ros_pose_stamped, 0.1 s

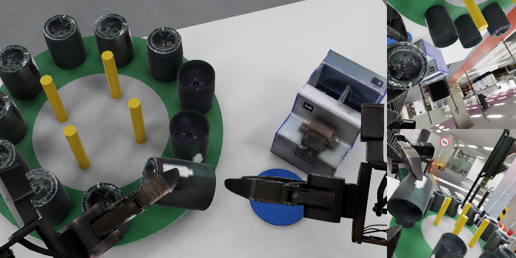R 390 -74 208, 41 89 -20, 36 -36 -86, 94. L 416 -3 188, 53 -81 -25, -20 -40 89, 69. Camera 122 13 838, 49 -9 -87, -17 -98 0
right_pose: {position: {x: 0.3904, y: -0.0737, z: 0.2077}, orientation: {x: -0.776, y: -0.025, z: -0.283, w: 0.563}}
right_gripper: {position: 0.0944}
left_pose: {position: {x: 0.4159, y: -0.0033, z: 0.1879}, orientation: {x: 0.786, y: 0.073, z: 0.290, w: 0.541}}
left_gripper: {position: 0.0690}

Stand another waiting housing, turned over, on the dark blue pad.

right_pose: {position: {x: 0.3758, y: -0.0746, z: 0.2080}, orientation: {x: -0.753, y: 0.053, z: -0.271, w: 0.597}}
right_gripper: {position: 0.0942}
left_pose: {position: {x: 0.4083, y: -0.0026, z: 0.1974}, orientation: {x: 0.746, y: 0.138, z: 0.274, w: 0.591}}
left_gripper: {position: 0.0459}
